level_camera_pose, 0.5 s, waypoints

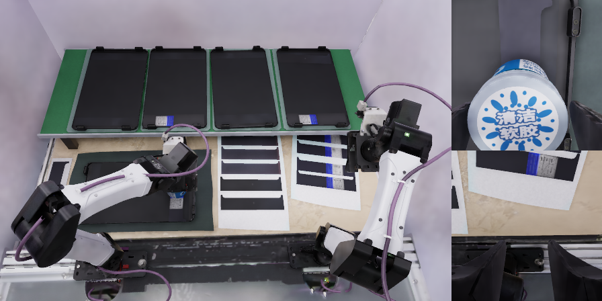R 368 739 380, -1 91 42, 100 0 3, 40. L -126 904 397, 0 86 51, 100 -2 3, 89. Camera 963, 3 87 50, 100 -3 0
R592685345499591542600500503040 L468726349500586551600498503089

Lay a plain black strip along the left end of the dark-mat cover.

L468713339499588548600500501089
